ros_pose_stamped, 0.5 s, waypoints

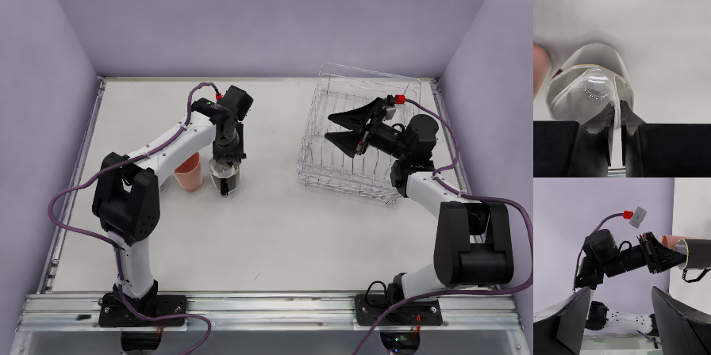R 361 -143 272, 56 83 0, -2 1 -100, 63. L 354 98 121, 32 -6 -94, 0 -100 7, 6. Camera -165 16 968, 49 -1 -87, 0 -100 1
right_pose: {position: {x: 0.3606, y: -0.1427, z: 0.2720}, orientation: {x: -0.674, y: 0.215, z: -0.202, w: 0.678}}
right_gripper: {position: 0.0634}
left_pose: {position: {x: 0.3539, y: 0.0978, z: 0.1208}, orientation: {x: 0.986, y: 0.007, z: 0.163, w: 0.032}}
left_gripper: {position: 0.0060}

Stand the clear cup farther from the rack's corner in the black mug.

right_pose: {position: {x: 0.3606, y: -0.1427, z: 0.2721}, orientation: {x: -0.673, y: 0.216, z: -0.201, w: 0.678}}
right_gripper: {position: 0.0630}
left_pose: {position: {x: 0.3558, y: 0.0976, z: 0.1031}, orientation: {x: 0.984, y: 0.007, z: 0.172, w: 0.038}}
left_gripper: {position: 0.0000}
